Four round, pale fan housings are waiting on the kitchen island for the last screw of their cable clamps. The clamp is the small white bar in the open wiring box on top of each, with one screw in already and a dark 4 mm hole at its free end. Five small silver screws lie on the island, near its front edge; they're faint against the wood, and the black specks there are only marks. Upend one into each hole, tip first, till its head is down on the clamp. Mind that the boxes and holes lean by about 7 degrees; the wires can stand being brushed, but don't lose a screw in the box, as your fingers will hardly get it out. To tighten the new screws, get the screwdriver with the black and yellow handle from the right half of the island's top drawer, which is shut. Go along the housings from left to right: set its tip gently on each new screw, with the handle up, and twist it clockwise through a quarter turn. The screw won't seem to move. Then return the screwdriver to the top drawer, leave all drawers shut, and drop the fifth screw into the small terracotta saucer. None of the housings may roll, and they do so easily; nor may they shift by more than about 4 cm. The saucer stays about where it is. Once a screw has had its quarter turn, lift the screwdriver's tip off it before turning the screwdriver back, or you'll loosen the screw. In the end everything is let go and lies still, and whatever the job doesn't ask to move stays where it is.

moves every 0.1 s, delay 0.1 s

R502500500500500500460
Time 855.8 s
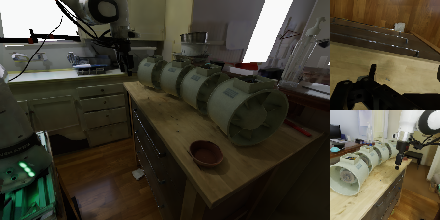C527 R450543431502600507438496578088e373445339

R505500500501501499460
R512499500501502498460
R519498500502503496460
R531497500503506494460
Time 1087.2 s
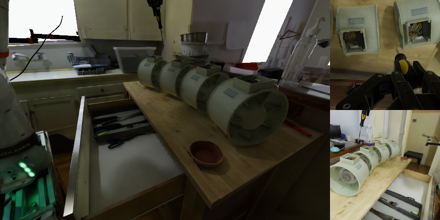C527 R489468468520595523436495577025e405458372

R519483480497476486490
R518484481497475487490
R517484482497475487490
R515485484497474488490
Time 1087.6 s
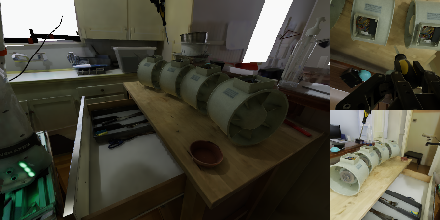C527 R495465461525593525419506559025e404455367

R514486486497474488490
R513487488498474489490
R512487490498474490490
R512488491498474490490
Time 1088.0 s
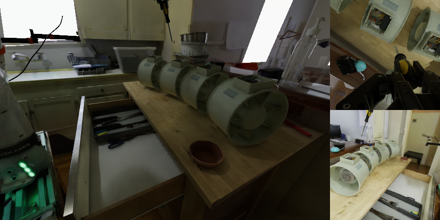C527 R499463456527592528408516536025e402453363

R512488492498473491490
R513490493497473491490
R513491493497473491490
R514494494496473492490
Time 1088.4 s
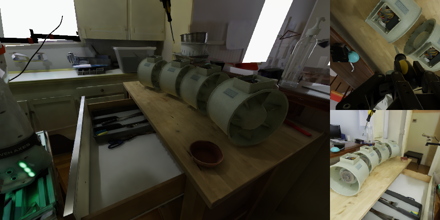C527 R502462451526592531403523511025e403453361

R513495495495474493490
R514499496494474494490
R515500497494475494490
R518502498493475494490
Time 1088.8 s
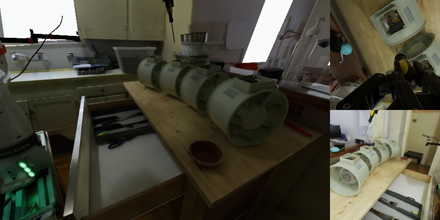C527 R505463447523592532405529485025e404453360

R520504499493475494490
R522507499492475494490
R524510499491475494490
R527513500491477494490
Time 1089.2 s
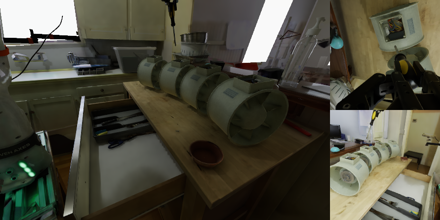C527 R509467445519594529414530460025e408455362

R529515500491478493490
R530516502492482493490
R528515503493486494490
R522508504495490495490
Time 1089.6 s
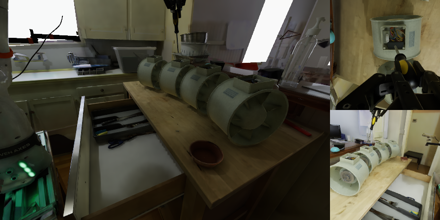C527 R515475444517595524425529440025e413459365

R520505506497494496490
R518502507498496497490
R517501507499497497490
R515499506499498497490
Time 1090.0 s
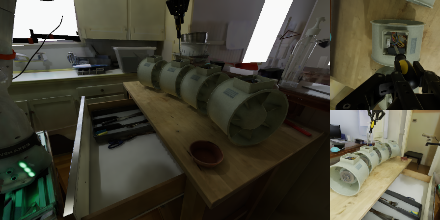C527 R518480445517596522429527435025e417461367

R514499505
R514498505
R514499506500499498490e518518510
R513498506e518518510
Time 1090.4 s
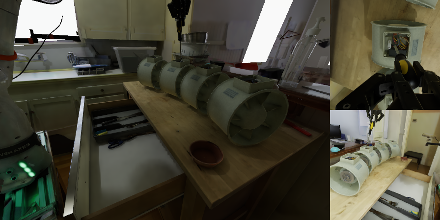C527 R520482446517596521429527434025e418463368

R513498505
R512498504
R511495503
R510493502e513514508
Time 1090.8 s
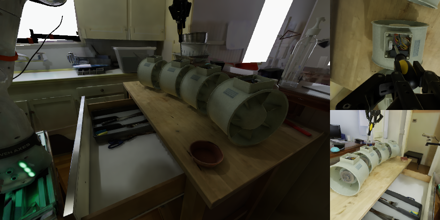C527 R521484447516596521429526434025e420464369

R509492502
R509492502e512513508
R509492502e512513508
R509491502e512513507
R507489501e510511506
